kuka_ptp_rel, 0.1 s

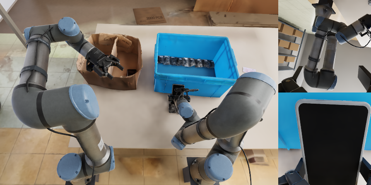R joints -42 -108 -151 20 53 39, 486 -248 59, 72 -10 -68, -7 -100 6, 82. L joints -76 -104 -78 -156 50 329, 403 136 398, -54 -79 -28, 84 -48 -25, 87. Camera -99 43 1022, 53 -2 -85, 0 -100 2

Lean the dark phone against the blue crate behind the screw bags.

R: PTP_REL {A1 0.04, A2 -0.05, A3 -0.03, A4 0.04, A5 -0.02, A6 0.01}
R: GRIP(46.7)
L: GRIP(87.6)
